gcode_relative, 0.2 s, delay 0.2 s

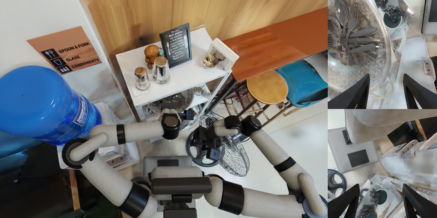R 145 -103 -62, -33 45 -83, 29 89 36, 55. L 301 24 -77, 30 1 -95, -95 8 -30, 43. Camera 36 56 680, 36 -2 -93, -3 -100 1

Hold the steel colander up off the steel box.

T1 G91 G1 X0.0 Y0.0 Z0.0 A0.0 B0.0 C0.0 S56.8
T2 G91 G1 X0.9 Y-1.1 Z1.5 A0.0 B0.0 C0.0 S44.5
